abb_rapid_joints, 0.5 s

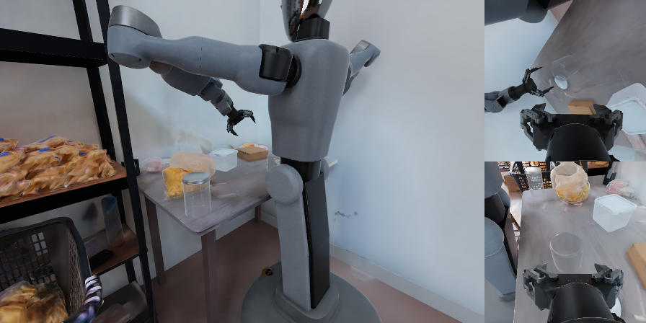R joints -48 -20 -31 120 46 20 -31, 236 -261 101, 18 69 -70, 97 -25 0, 102. L joints 133 34 -95 -126 45 -31 8, 323 -47 235, 2 -76 -65, 60 53 -60, 103. Camera -383 712 397, 67 -68 -30, -72 -70 0
T_ROB_R: MoveAbsJ [-48.3,-20.5,-31.2,120.3,46.0,20.0,-30.8], vmax, fine, tool0;
T_ROB_R: g_MoveTo 101.9;
T_ROB_L: MoveAbsJ [133.4,33.7,-95.4,-126.0,44.7,-30.8,8.2], vmax, fine, tool0;
T_ROB_L: g_MoveTo 103.2;

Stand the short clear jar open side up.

T_ROB_R: MoveAbsJ [-48.4,-20.9,-31.6,121.6,45.5,19.6,-29.8], vmax, fine, tool0;
T_ROB_R: g_MoveTo 103.2;
